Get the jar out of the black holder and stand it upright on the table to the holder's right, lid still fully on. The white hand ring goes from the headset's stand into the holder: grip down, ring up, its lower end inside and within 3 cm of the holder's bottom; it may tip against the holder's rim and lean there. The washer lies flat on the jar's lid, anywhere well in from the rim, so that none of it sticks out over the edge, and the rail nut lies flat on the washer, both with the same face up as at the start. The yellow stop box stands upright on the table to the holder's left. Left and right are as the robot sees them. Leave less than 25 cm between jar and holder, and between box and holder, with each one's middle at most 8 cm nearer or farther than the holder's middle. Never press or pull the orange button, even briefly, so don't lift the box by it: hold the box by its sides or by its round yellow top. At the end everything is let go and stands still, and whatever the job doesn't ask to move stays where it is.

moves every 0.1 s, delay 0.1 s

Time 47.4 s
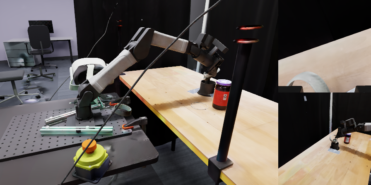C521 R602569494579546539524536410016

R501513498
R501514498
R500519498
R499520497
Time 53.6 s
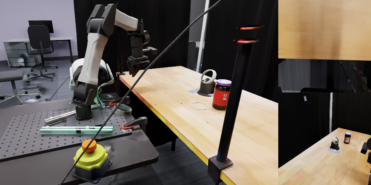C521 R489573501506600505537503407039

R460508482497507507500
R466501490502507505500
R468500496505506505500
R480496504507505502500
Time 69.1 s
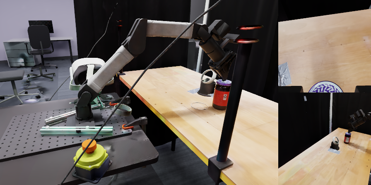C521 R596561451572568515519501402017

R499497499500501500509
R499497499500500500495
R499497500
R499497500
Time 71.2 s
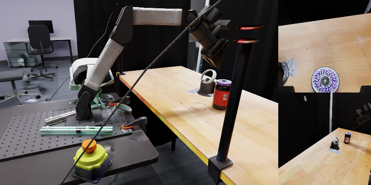C521 R581547448573566515519501402025

R437506492498500510527
R426516494496500517516
R412528495495500525500
R402538494493501532500
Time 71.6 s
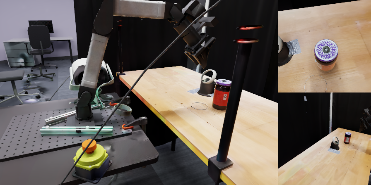C521 R560546447566573515521501402053

R397544492492501535500
R397546489492503535500
R397545488492503534500
R402542489492504530500
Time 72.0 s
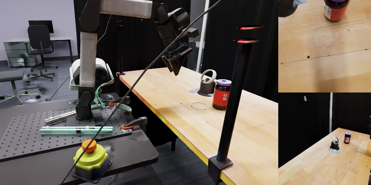C521 R534555446544589512521502402053

R408540490493505527500
R415539491493505523500
R421539492494506521500
R426539493495507519500
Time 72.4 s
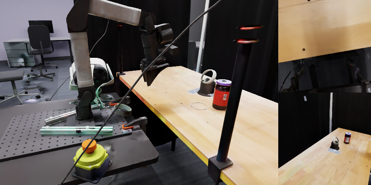C521 R506565445519598507519503402053

R429539494495507517500
R433537495496507515500
R435536497497507514500
R445532498498507511500
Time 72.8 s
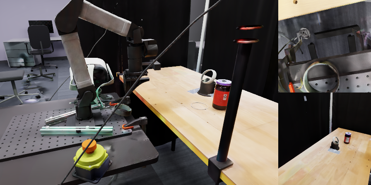C521 R484576443502600501515501401053

R453529499499506509500
R462525501500506506500
R468523502501505504500
R481518505502505502500
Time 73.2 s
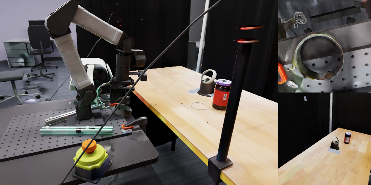C521 R468583441493600497512498401053

R491513506503504501500
R498510507503503500500
R499509506503502500500
R498509504
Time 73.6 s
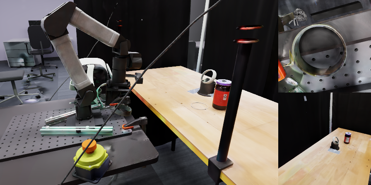C521 R465584442492600498510498400053

R498509504
R498507503
R499504503
R500502502
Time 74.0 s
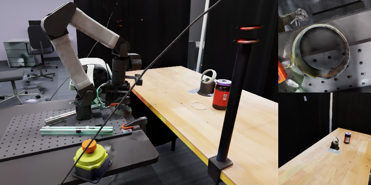C521 R465586442492600500508500400053

hold
hold
hold
hold
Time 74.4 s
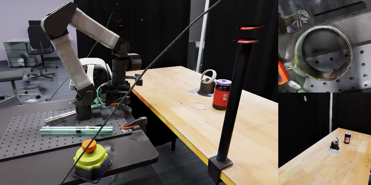C521 R465586443492600500508501400053

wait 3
R501507502499499499500
R504513505499499497500
R505518508500499496500
R509519511500499494500
R509515513500499494500
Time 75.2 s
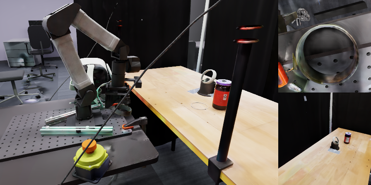C521 R464590444492600500511501401053

R507512514500498495500
R505509513500498495500
R502508511500498496500
R502506507500499497500
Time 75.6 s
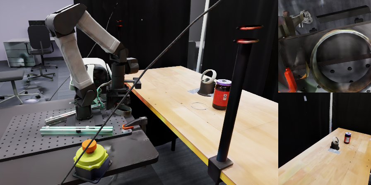C521 R464593449494600501515502401053

R502505506499499498500
R502505506499498498500
R501504506499498498500
R501504506499497497500
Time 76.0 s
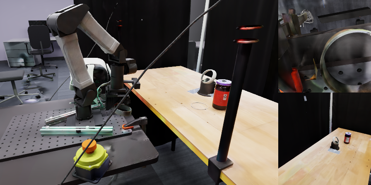C521 R463595451495600501518502402053

R501504506499497497500
R501504505499497498500
R503503502499498498500
R504502500
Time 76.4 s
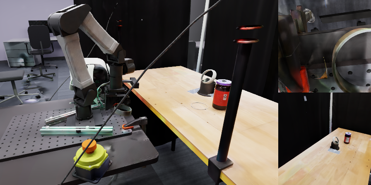C521 R462596453495600501522502402053

R504501500
R504501499
R504501499
R504501499
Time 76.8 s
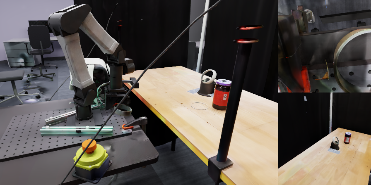C521 R462596453495600501522502403053

R503501499
R503501499
R502500499
hold
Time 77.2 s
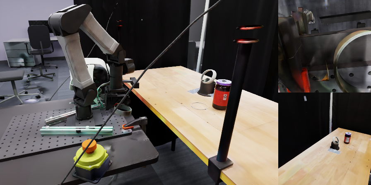C521 R462596453496600501522502403053

hold
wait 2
R501502501
R502504501
R502505501
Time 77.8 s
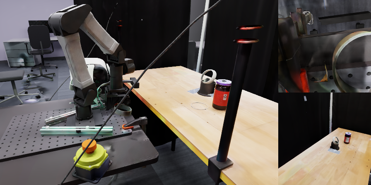C521 R463596453496600500522501403053

R501506501
R501505500
R500504499
R501502499
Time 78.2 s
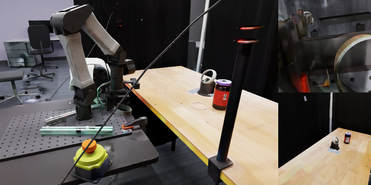C521 R463597453497600500522501403053

R502502499
R503502500500500500460
R503502500500500500460
R504502499499500500468
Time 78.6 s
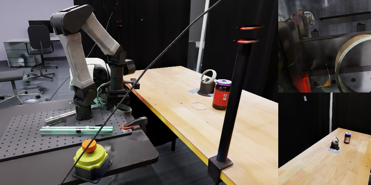C521 R463597454496600501522502402018

R504502499499499500489
R504502498
R504502498
R504502498
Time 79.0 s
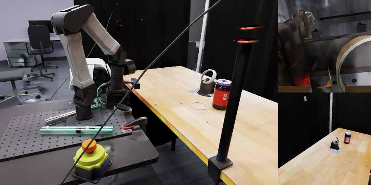C521 R463597454496600501522502402008

R504502498
R504502498
R504502498
R504502498
R504502498
R504502498
R504502498
R504502498
R504502498
R504502498
R504502498
R504502498
R503497496
R502492495
R504486489
R505479484
R509468481
R511460480
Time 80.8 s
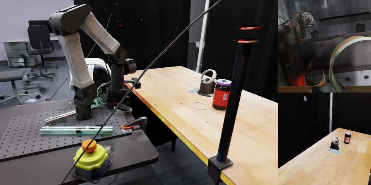C521 R464595452497600501520502402008

R525453482500503498500
R536450483501507496500
R550449485501513494500
R557450486502516493500
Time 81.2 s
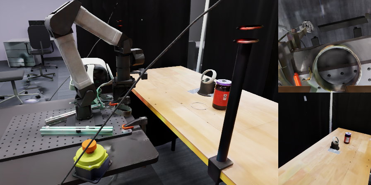C521 R478580448504600504509504400008

R562454489503519493500
R563458490504522494500
R566461495507525494500
R569464499509528493500
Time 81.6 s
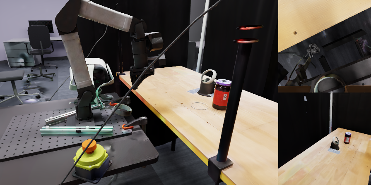C521 R501567445518598506486509401008

R571469506513532493500
R572473510516534493500
R575476514519536492500
R579476518522536490500
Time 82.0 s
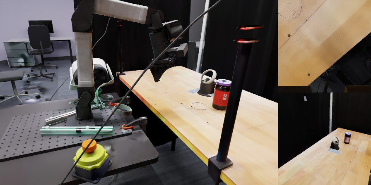C521 R525560445528596507456519413008

R584475520523537488500
R586473520523538487500
R588472519524538486500
R589472517524538486500
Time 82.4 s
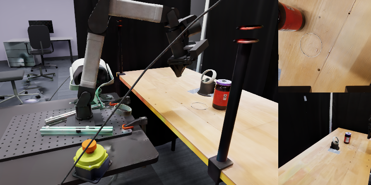C521 R546556450541591509434537435008

R586473514523537487500
R583473512522537488500
R569476508518532490500
R556479505515527491500
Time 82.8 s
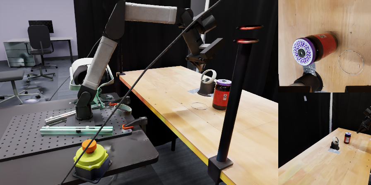C521 R572551455555583510422555469008

R535485500510518494500
R519490500506511496500
R509493500503506498500
R507494500502503498500
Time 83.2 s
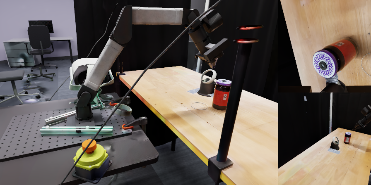C521 R582548455561579506422561489008

R506494501
R506494502
R505495502
R503498501
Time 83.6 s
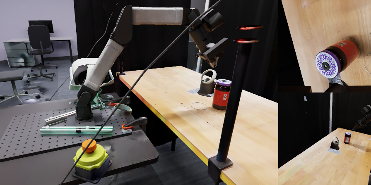C521 R583547455562578506422562491008

hold
hold
hold
hold
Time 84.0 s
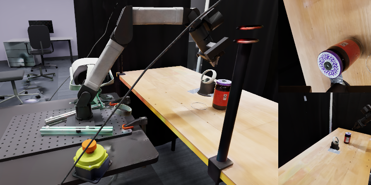C521 R584546455562578506422562491008

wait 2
R507507499
R513514497
R520520496500500501500
R520520494
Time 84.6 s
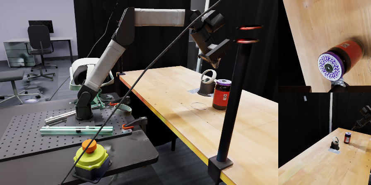C521 R587550455562578506422562491008

R515512494
R510507494500499500500
R510503493
R509502492
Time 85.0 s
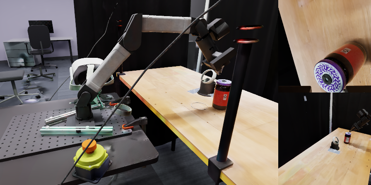C521 R591556456561579506421561491008

R507505492
R505507492
R505504492
R504504493
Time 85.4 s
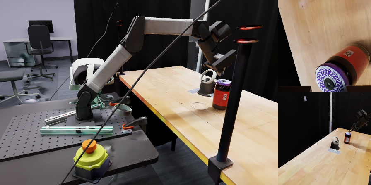C521 R593558456561579506421561491008

R504504493
R505506493
R504510493
R503510493
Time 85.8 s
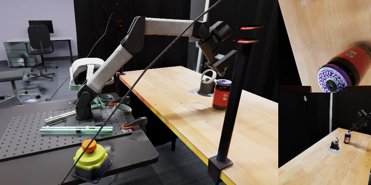C521 R594558456562578506422562492008

R501508492
R500506492
R499506492
R499506492
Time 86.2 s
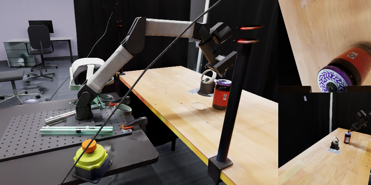C521 R595559456562578506422563492008

R499506492
R498506493
R498506496
R497506499
R497505503
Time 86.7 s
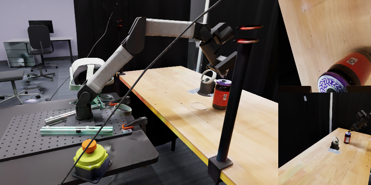C521 R595559453562578505422563491008

R497504503
R498501503
R499500503
R500499502
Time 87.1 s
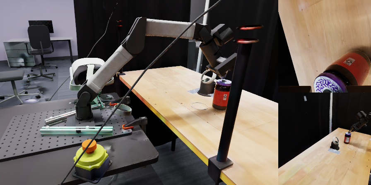C521 R594560453561579505422562491007

hold
hold
R500499501500500501507
R500499501500500501507
R500498500500500500506
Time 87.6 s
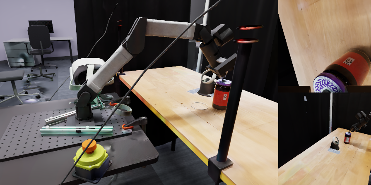C521 R594561453561579506421561491011

R499495500
R498495499
R498495499
R498489499
R497483500500500498500
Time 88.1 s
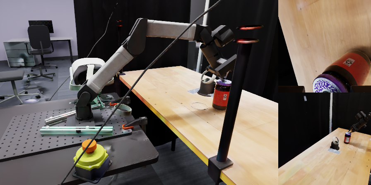C521 R594561454560579506421561491014

R498479500500500496500
R497479499500501496500
R492473500501501495500
R488466501501501494500
